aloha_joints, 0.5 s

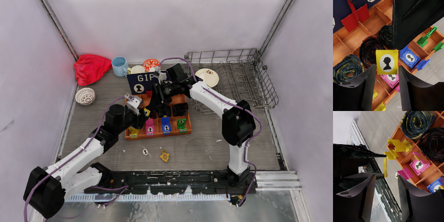R joints 35 112 95 -32 -43 21, 306 73 198, -2 84 -55, 51 -46 -73, 35. L joints -32 57 31 4 8 0, 273 115 174, 72 -58 -39, -61 -79 5, 33. Camera -167 -5 978, 50 1 -87, -1 -100 -2
[-0.552, 0.994, 0.533, 0.068, 0.135, 0.004, 0.40, 0.614, 1.955, 1.654, -0.565, -0.754, 0.372, 0.41]

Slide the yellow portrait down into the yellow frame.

[-0.554, 0.998, 0.534, 0.068, 0.135, 0.004, 0.00, 0.612, 1.956, 1.659, -0.567, -0.766, 0.370, 0.40]
